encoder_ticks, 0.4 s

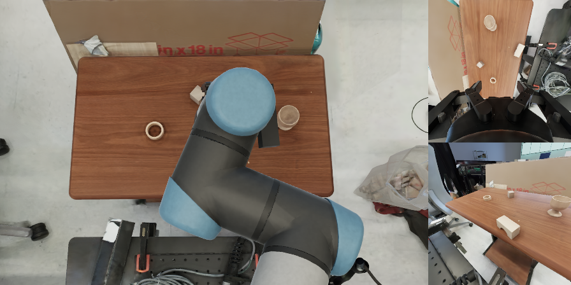R joints -201 -91 111 -114 -79 62, 512 -3 238, 13 15 -98, -98 -13 -15, 85. Camera 316 -23 972, 23 2 -97, 4 -100 -1
-236,1017,3311,746,1145,2748,85

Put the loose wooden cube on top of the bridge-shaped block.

-214,1232,3269,536,1230,3124,85
